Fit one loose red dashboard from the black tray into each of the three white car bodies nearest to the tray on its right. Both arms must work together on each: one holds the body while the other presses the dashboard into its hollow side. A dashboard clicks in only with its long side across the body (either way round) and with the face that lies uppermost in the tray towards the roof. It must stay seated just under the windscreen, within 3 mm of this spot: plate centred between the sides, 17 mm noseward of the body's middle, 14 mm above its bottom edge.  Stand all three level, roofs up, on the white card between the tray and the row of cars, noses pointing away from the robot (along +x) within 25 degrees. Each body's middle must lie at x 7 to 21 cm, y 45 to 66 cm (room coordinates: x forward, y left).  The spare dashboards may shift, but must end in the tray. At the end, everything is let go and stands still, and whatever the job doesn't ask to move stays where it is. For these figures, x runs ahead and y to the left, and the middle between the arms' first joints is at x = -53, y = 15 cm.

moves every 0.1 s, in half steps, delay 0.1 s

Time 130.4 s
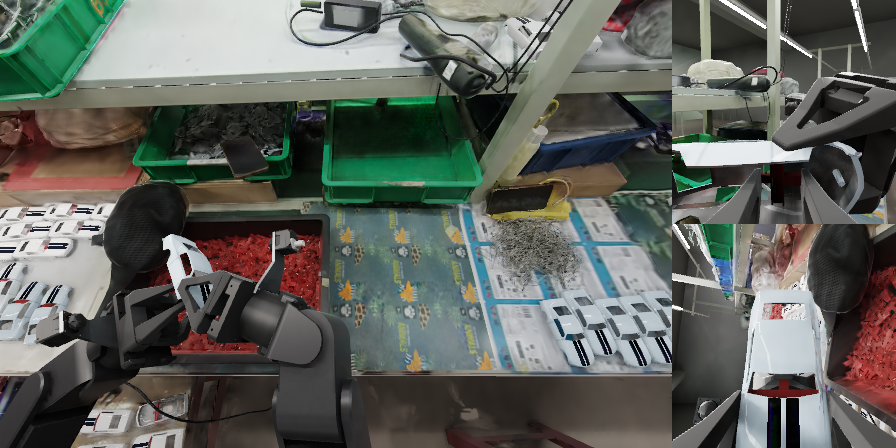C559 R450587278410520538528595515051e513616196 L452587279581465546549499413024e367621198

L503496499
L499498497502500501515
L497498497501500503515
L493500495499500502515
L493502491500502500506
L489504489
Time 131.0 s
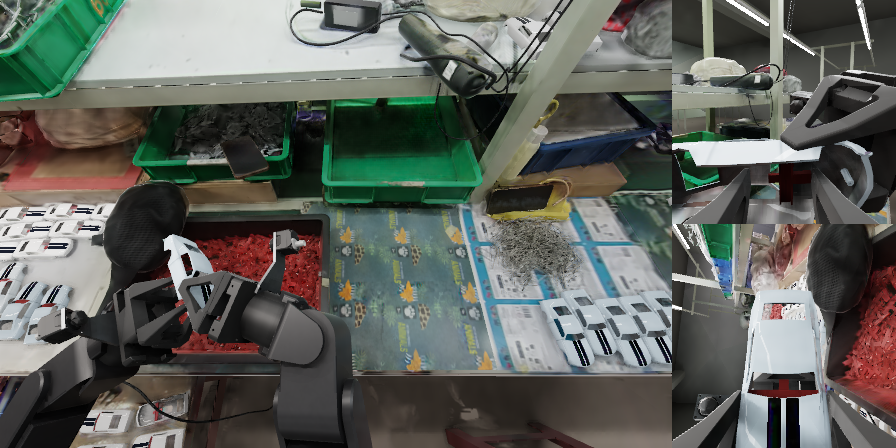C559 R451587278410521538528595514051e513616196 L452587280581466547550499413038e367621198

L487504489
L485504488
L486500486
L484504485
L479506487
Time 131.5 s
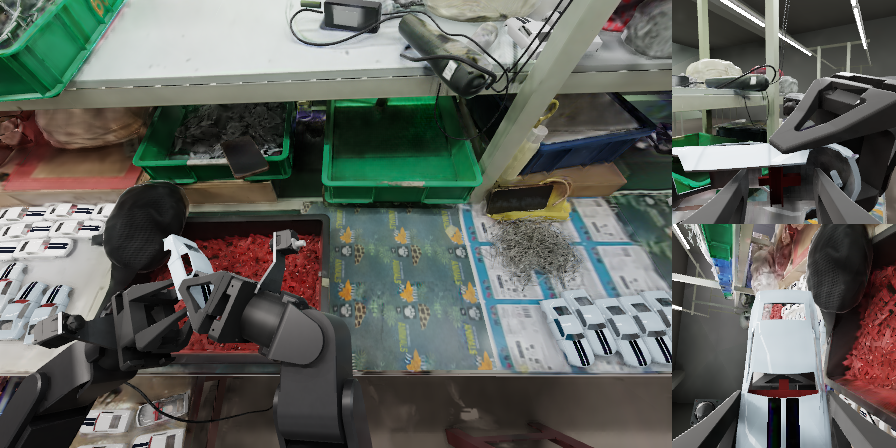C559 R451587278410521538528595514051e513616196 L452586278582466546549500413040e367621197

L480508492
L480510496
L483510500
L483512500
L483512500
L483512500
